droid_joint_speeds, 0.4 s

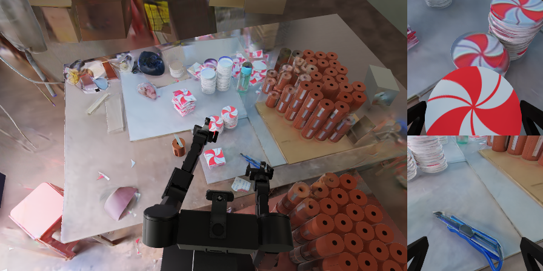R joints 5 6 -1 -106 -6 -1 33, 438 -241 101, 93 -2 -37, -2 -100 0, 99. L joints 35 1 -20 70 10 3 -51, 630 54 137, 76 -22 -61, -28 -96 0, 97. Camera -179 50 1384, 53 2 -85, 6 -100 2

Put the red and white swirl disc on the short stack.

[0.00, 0.00, 0.00, 0.00, 0.00, 0.00, 0.00, 0.01, 0.03, 0.01, 0.00, -0.07, 0.03, -0.03, 0.02, 0.20]
